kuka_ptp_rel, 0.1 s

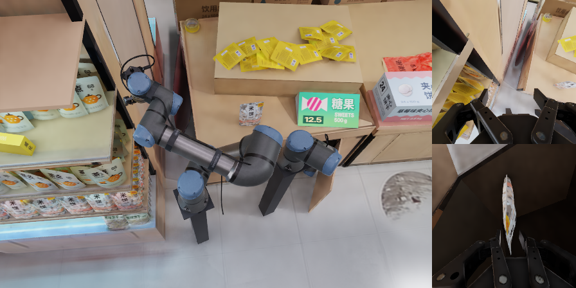R joints -147 -235 -23 22 107 168, 248 -761 200, 53 -28 -80, 61 78 13, 39. L joints -44 -53 -111 -85 71 40, 366 341 1340, 47 1 -88, 4 -100 0, 87. Camera -491 361 2463, 42 -18 -89, -39 -92 0

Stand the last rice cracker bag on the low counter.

R: PTP_REL {A1 0.11, A2 -0.26, A3 0.65, A4 -0.24, A5 0.03, A6 0.13}
R: GRIP(40.0)
L: GRIP(87.5)
